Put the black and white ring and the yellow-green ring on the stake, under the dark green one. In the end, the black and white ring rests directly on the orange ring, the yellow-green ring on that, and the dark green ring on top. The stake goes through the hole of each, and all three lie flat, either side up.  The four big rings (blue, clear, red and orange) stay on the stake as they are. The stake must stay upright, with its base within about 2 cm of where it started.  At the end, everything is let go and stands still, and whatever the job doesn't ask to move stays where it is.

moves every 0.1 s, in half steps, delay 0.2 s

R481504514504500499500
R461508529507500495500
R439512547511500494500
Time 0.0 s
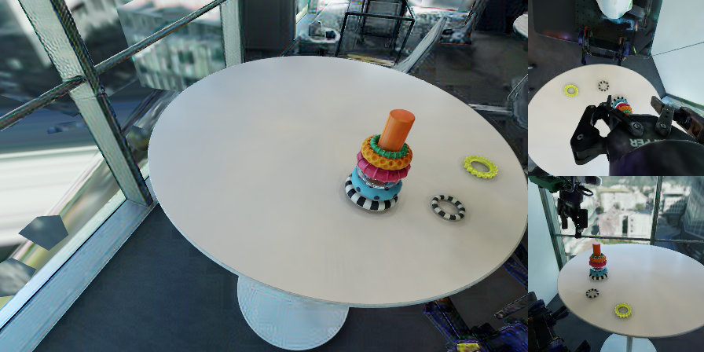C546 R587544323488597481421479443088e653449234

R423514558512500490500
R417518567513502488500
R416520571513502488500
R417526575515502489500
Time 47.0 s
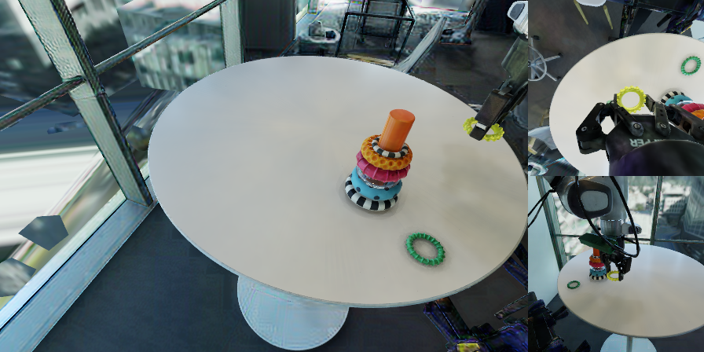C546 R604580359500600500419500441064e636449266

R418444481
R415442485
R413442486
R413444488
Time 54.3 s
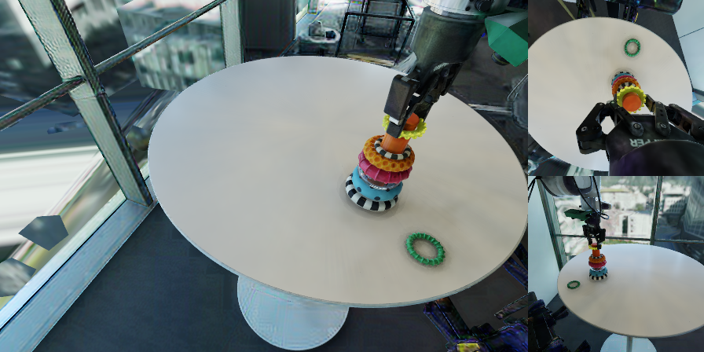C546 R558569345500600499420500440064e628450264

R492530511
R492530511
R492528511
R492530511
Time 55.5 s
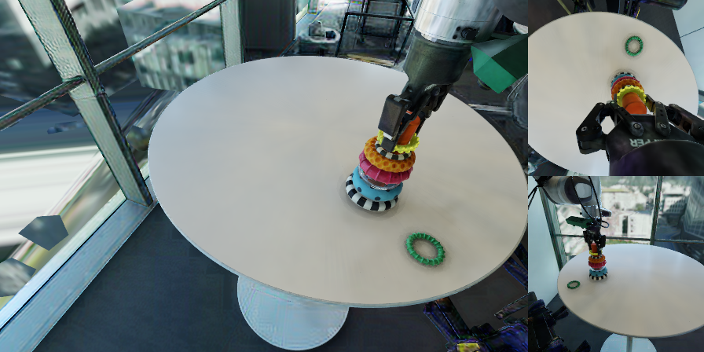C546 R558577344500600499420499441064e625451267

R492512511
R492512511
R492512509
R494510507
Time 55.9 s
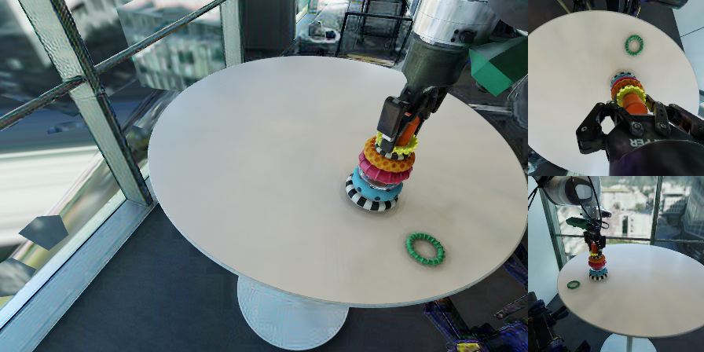C546 R557577345500600499420499441064e625451267

R497506505
R497500505
R497498504
R497498504
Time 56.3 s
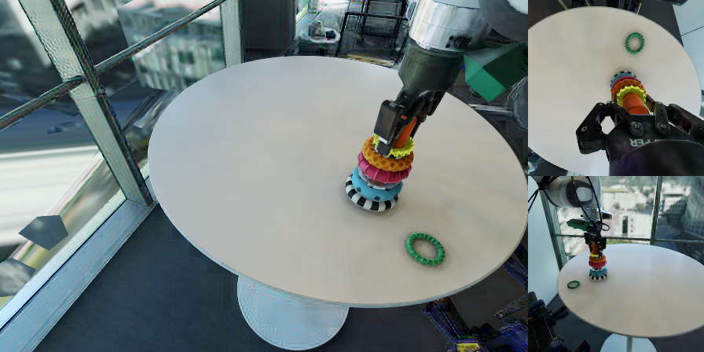C546 R557579345500600499420499441064e624452268

R497498504
R497498504
hold
hold
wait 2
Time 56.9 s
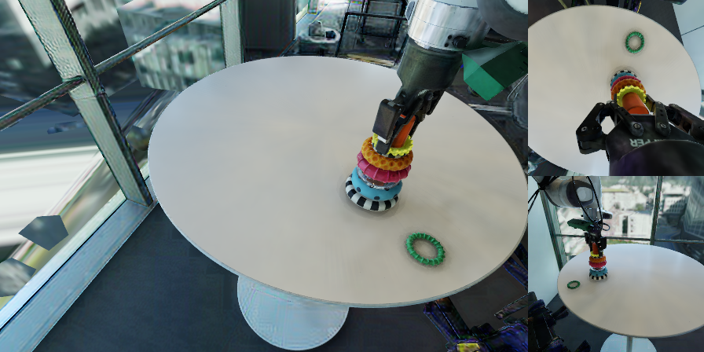C546 R557579346499600500420499441064e624452268

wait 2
R502498498500498498524
R502496498500498498524
R502474498500498498524
R502452498500498498516
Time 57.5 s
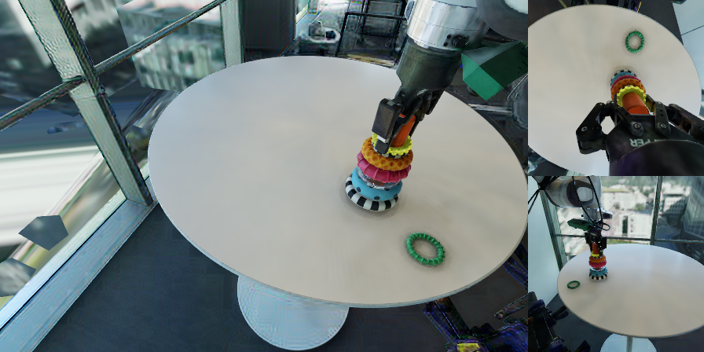C546 R556579346499600500420499441068e624452268

R505414497500500498508
R507384495
R517396475
R528420455
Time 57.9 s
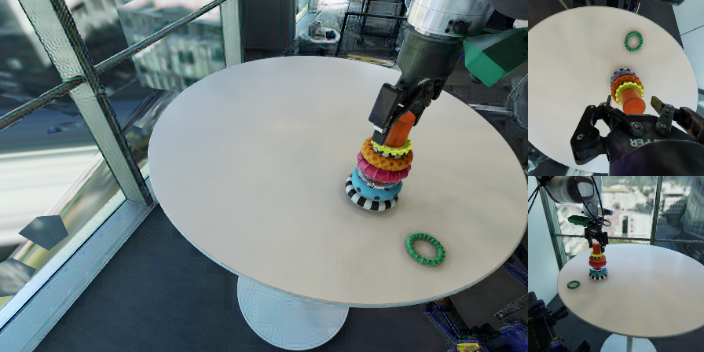C546 R555571347500600500420499440088e626451266

R538474436
R542520423
R546554417
R541570421
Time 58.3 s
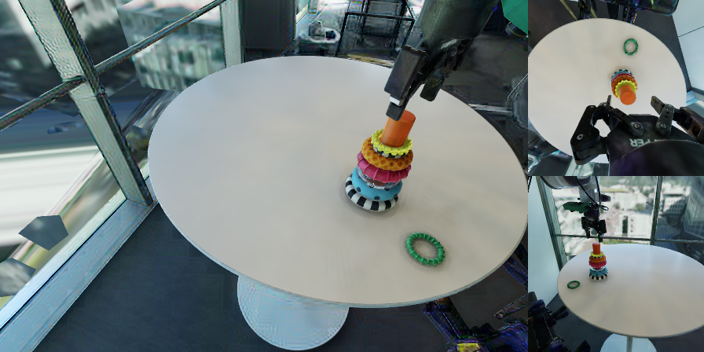C546 R557562344500600500420500440088e630449260

R538572424
R535572428
R535568430
R533568431
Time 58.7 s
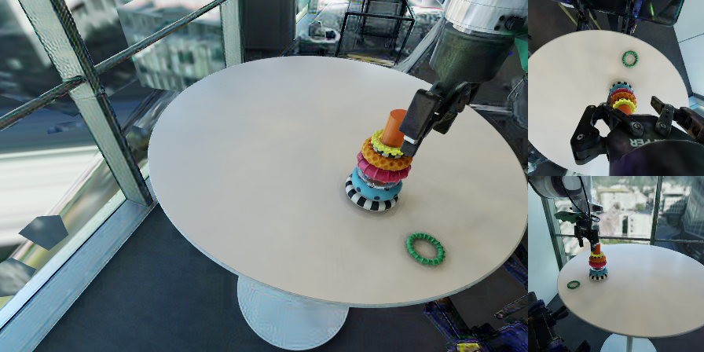C546 R563574333502600498421500439088e632448257

R532568433
R532568435
R529570437
R529574441
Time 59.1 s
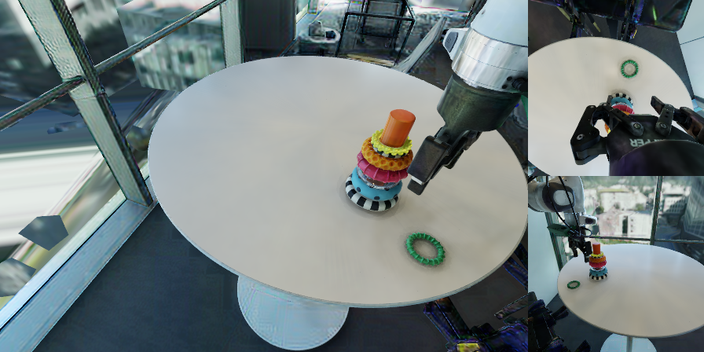C546 R566583326502600499421501439088e632448257

R523580446
R520582451
R514564464
R510560473
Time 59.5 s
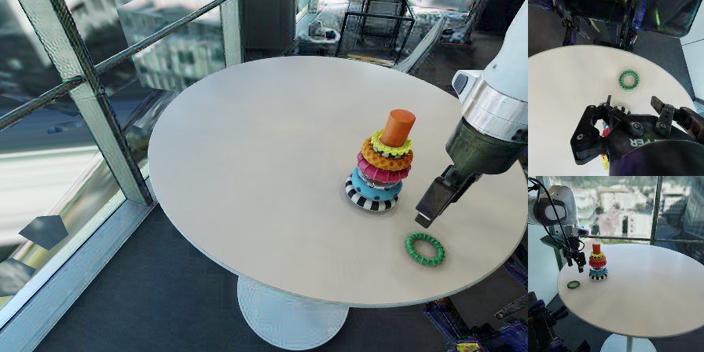C546 R570594318501600499421501439088e630448258

R506554481
R505552485
R505546487
R504540489
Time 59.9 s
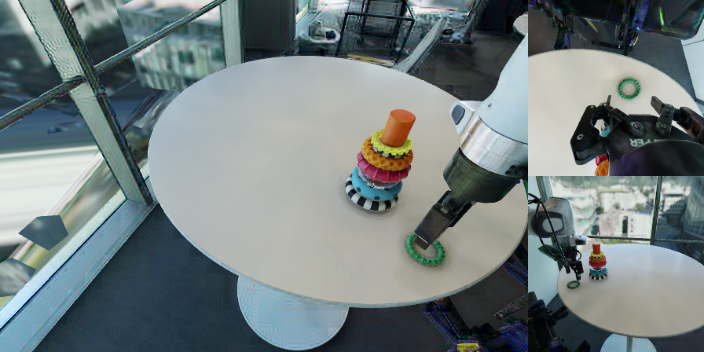C546 R572603315501600499420500439088e626450263

R504532491
R504528493
R503524495
R503524495
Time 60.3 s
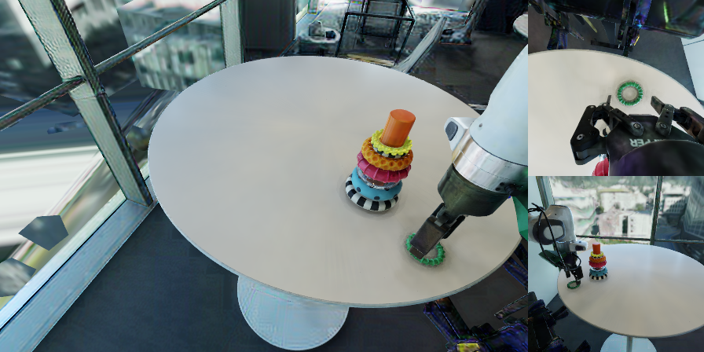C546 R572608314501600499420500440088e623452267

R503522496
R503522496
R502516498
R502510498
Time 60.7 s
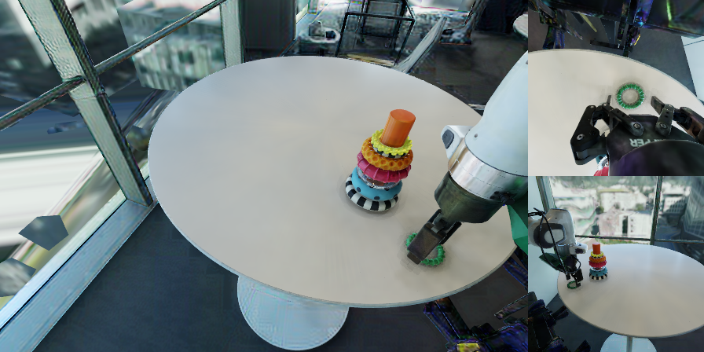C546 R572611314501600499420500440088e620453269

R502504500
hold
hold
hold
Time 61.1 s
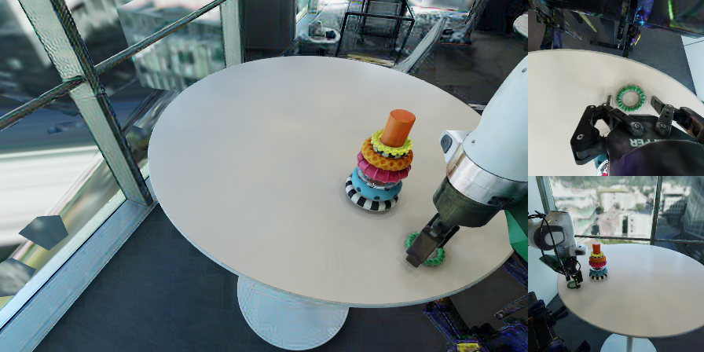C546 R572612313501600499420500440088e619453270

hold
R504502499
R505502497
R505502497
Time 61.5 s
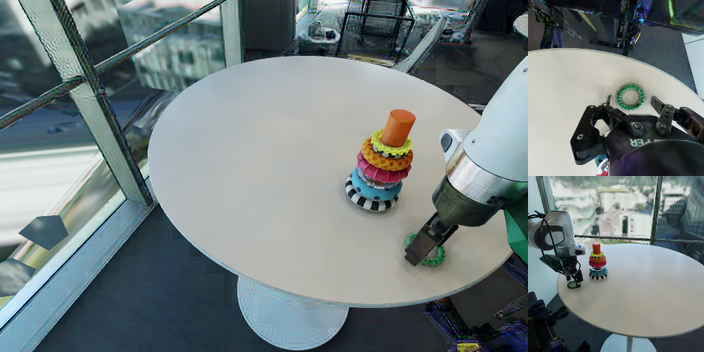C546 R572612314500600500420500440088e619453270

R505500497
R504500499
hold
hold
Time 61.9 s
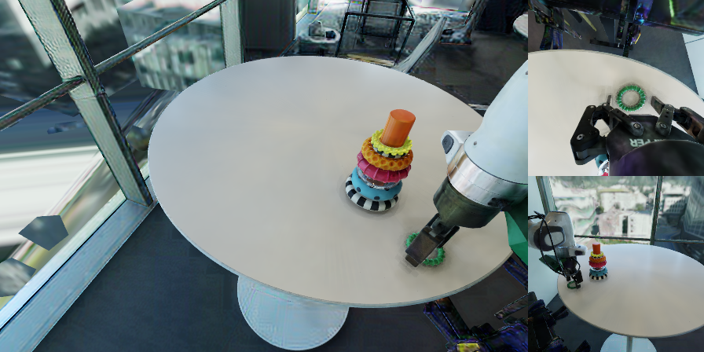C546 R572613314500600500420500441088e619454270

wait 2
R500498500500498500460
R500498500500498500460
R500498500500498500462
R500498500500498500472
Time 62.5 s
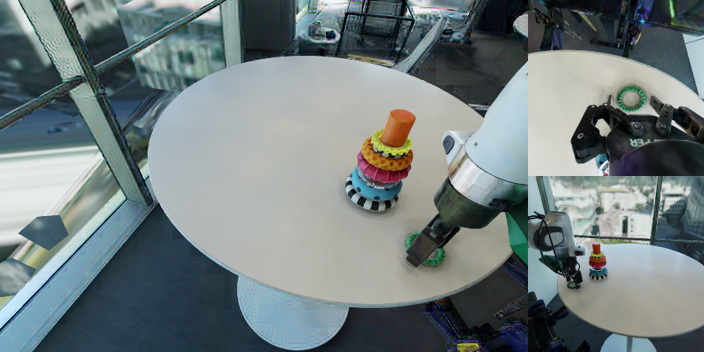C546 R572613313500600500420500441081e619453270

R500498500500500500480
R502500498498500500484
R502500500498500500484
R502500500498500500484
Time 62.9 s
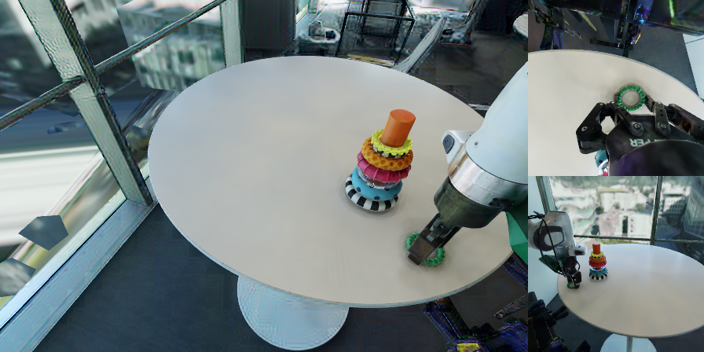C546 R572612314500600500420500440063e620453269

R502476500
R502452500
R502410502
R498376502
R493346507
R489330512
R483328523
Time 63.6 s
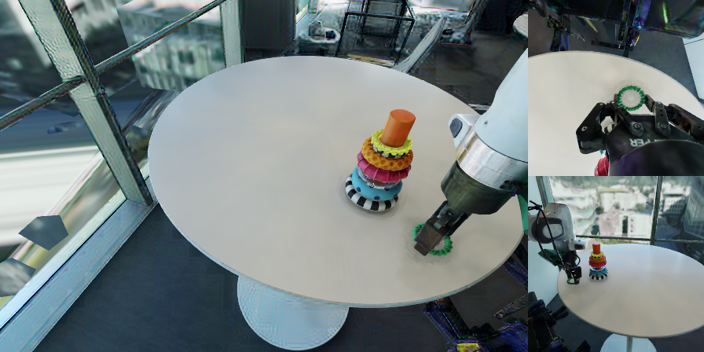C546 R572601315501600500420501440063e627450261

R479332532
R472342547
R465354560
R459374571
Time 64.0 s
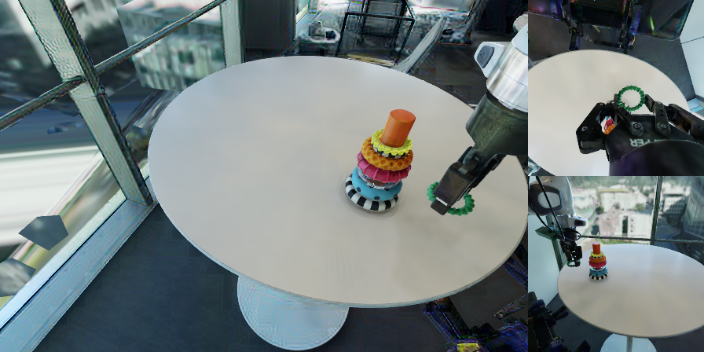C546 R570580319501600502420502440063e638447249

R455392579
R453416578
R453436578494498499490
R451458580494498499490
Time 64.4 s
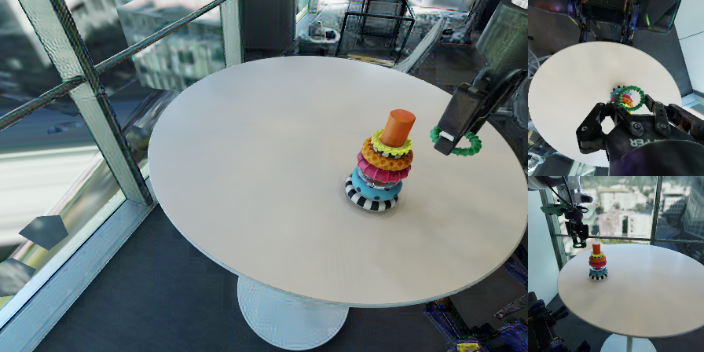C546 R566559330499600503419501441063e640447247

R451474582493498496490
R460486563493498496490
R466512554493498496490
R473528543495496497490
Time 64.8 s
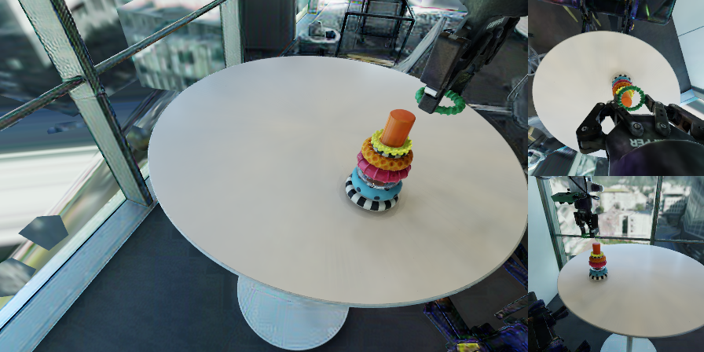C546 R561553339499600503419500441063e637447251

R477536534495496497490
R477532530
R481528525
R481524521
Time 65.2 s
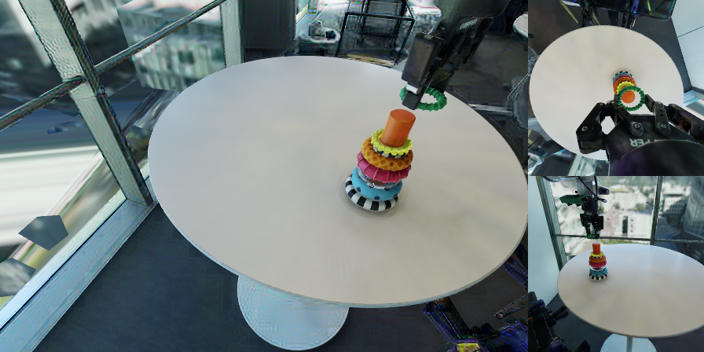C546 R559557344500600500419500441063e632448258

R484522517
R487522516
R487522516
R487522514
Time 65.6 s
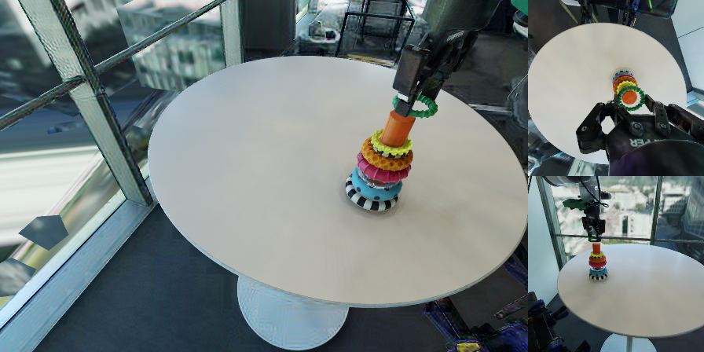C546 R558560345501600499419500441063e630449261

R489522512
R490516510
R492510511
R492506509
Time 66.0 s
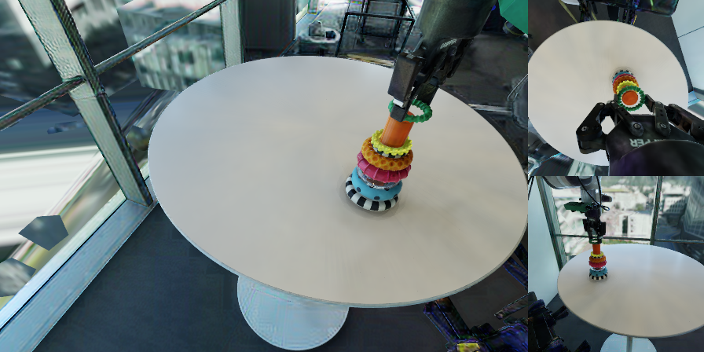C546 R557562346501600499419500441063e629449262

R492504509
R492504509
R492504509
R493504507
R494504507
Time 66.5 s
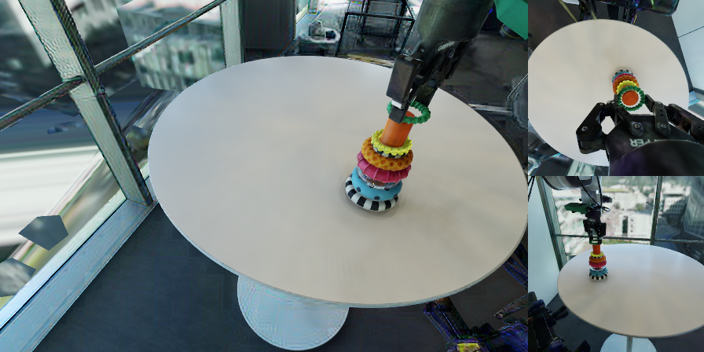C546 R557563346501600499419500441063e629449262

R495502505
R497500504
R497498504
R498498502
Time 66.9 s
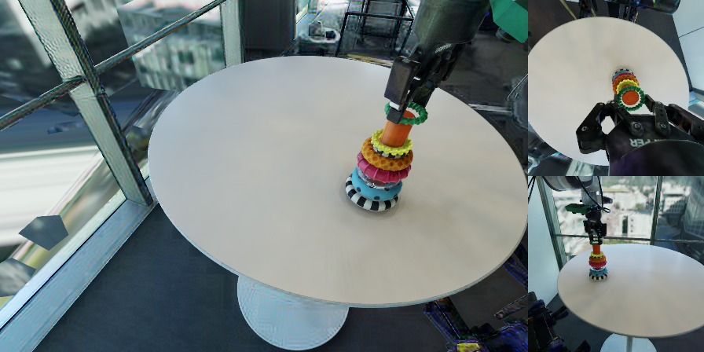C546 R557564346500600500420500440063e628450263

hold
hold
hold
hold
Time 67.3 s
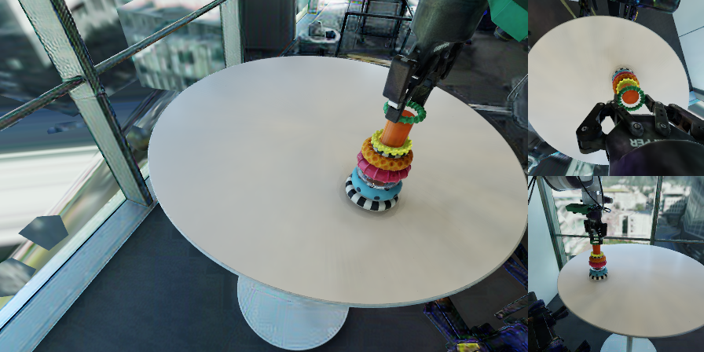C546 R556563347500600500420500440063e628450263

R500504498
R500508498
R500512498
R500518498
R500518498
R500520500
R500520498
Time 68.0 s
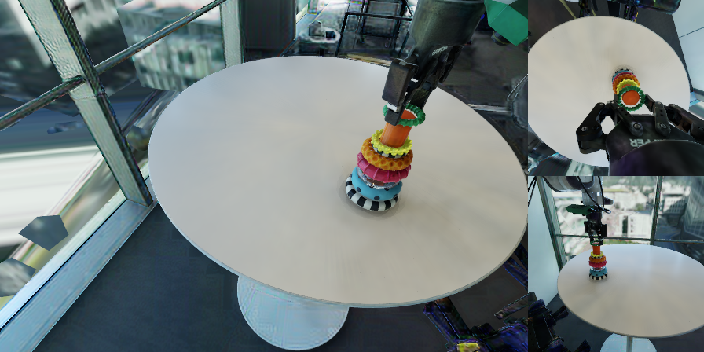C546 R556565347501600499420500440063e627450264

R500520498
R501520496
R503522496
R503520495
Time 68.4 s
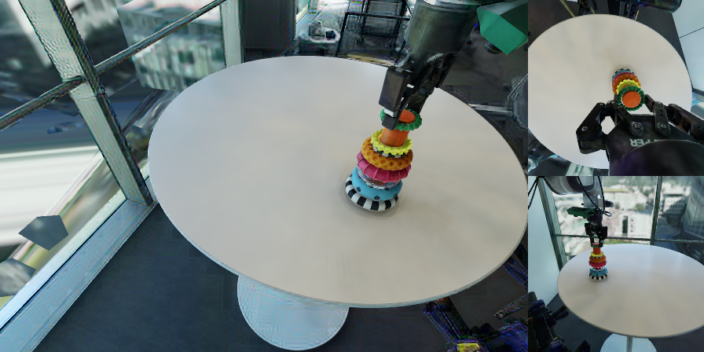C546 R556567347501600499420500440063e627450265

R503522495
R506522493
R506520493
R506522493
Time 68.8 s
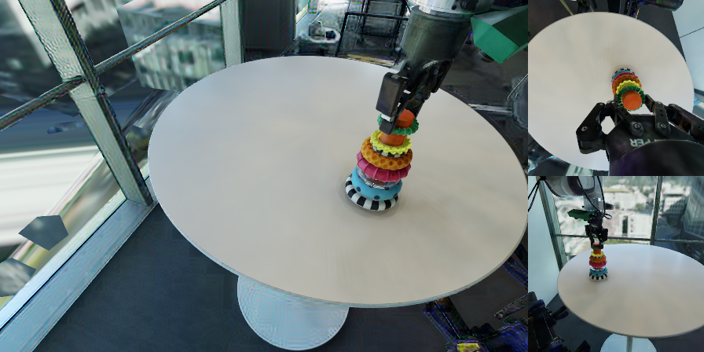C546 R556570347501600499420500440063e626451266

R506522493
R506522493
R506522493
R506522493
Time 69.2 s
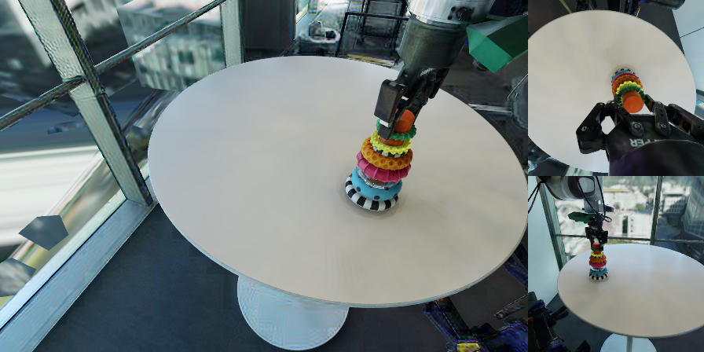C546 R556572347501600499420500440063e625451267

R504520493
R504516493
R504510493
R504506493
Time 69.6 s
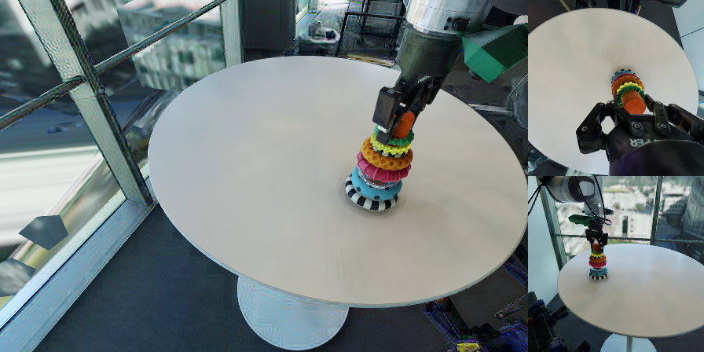C546 R556575347501600499420500440063e624452268

R504504493
R506504493
R506502493
R505500495
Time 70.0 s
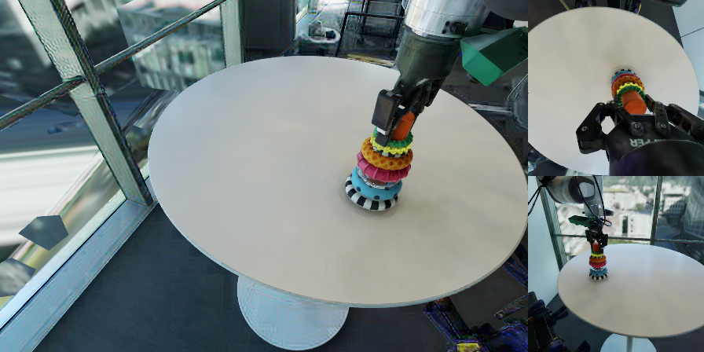C546 R556576347501600499420500440063e624452268

R505498495
R505496495
R505496497
R503496496
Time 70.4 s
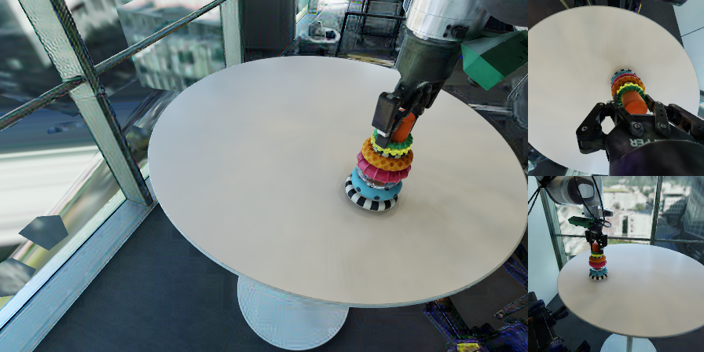C546 R556576347500600499420500440063e624452268

hold
hold
hold
hold
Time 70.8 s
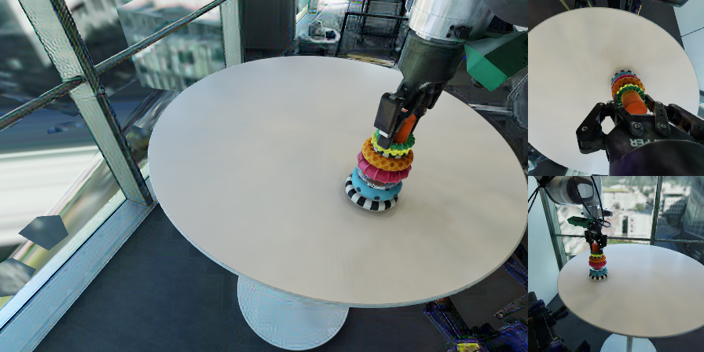C546 R557576346500600500420500440063e625451268

hold
R500498500500502500525
R500498500500502500525
R500478500500502500525
R500460500500500500517
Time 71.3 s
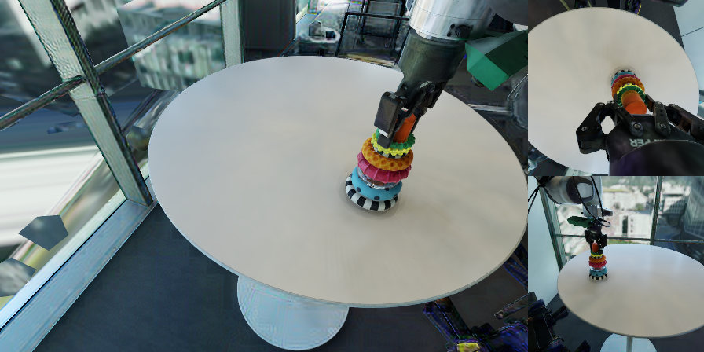C546 R557576346500600500420500440067e625451267

R500432500500500500508
R500410498
R500398498
R500396498
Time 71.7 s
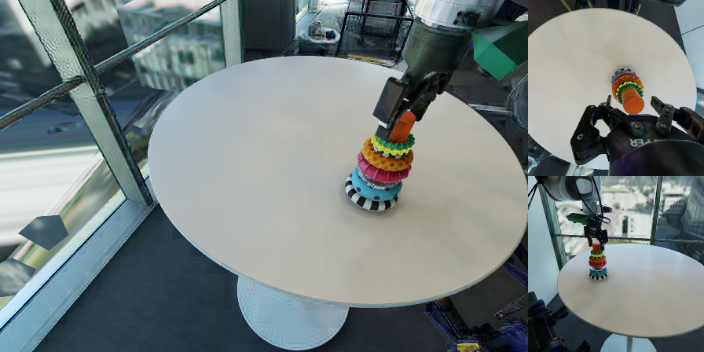C546 R556571347499600501420500440088e627450265

R498414498
R498432498
R498460500
R496480499
